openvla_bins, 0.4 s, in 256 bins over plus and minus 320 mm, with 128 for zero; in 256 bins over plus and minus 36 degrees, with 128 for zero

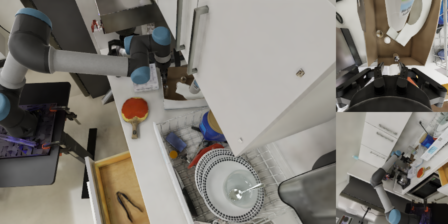R -21 -185 1135, 2 45 89, 9 89 -45, 48. Camera 1076, 0 -46 -89

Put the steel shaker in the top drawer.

133 134 130 126 113 138 143
